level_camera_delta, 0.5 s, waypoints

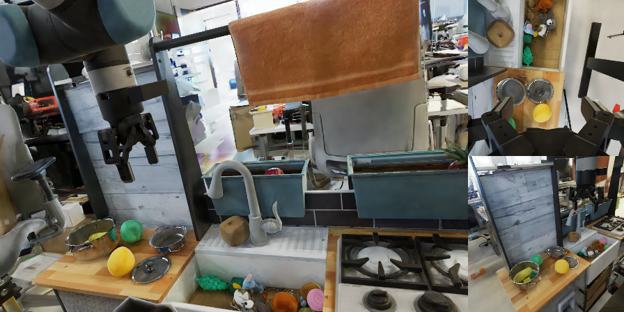R -215 160 530, 0 100 1, -25 1 -97, 85. Camera 428, -6 30 95, 98 19 0

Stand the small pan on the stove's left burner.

R419670561499536500500
